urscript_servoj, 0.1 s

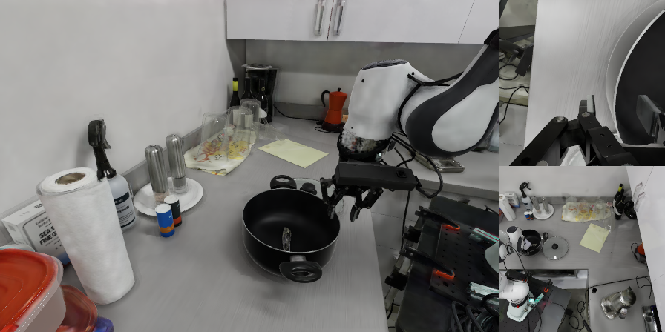R joints 17 -1 6 -159 -2 159 84, 354 156 125, 1 1 -100, 86 52 2, 45. Camera 238 655 501, 56 -68 -47, -77 -64 2
servoj([0.2973, -0.0089, 0.1098, -2.7820, -0.0312, 2.7826, 1.4612])
rq_move(124)

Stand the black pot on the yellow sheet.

servoj([0.2993, 0.1524, 0.0880, -2.7459, -0.1270, 2.8892, 1.5405])
rq_move(125)
